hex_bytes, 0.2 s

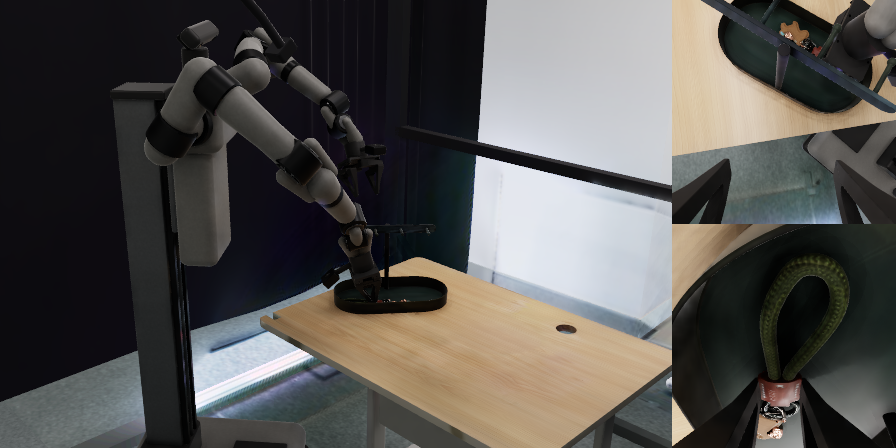R 92 869 1823, 26 96 3, -15 1 99, 25. L 81 640 2010, 24 87 -44, -83 -5 -55, 64. Camera 889, 0 34 94, 100 0 0

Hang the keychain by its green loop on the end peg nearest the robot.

7DC7D56F17568BB8FFFFF800800800800800800460
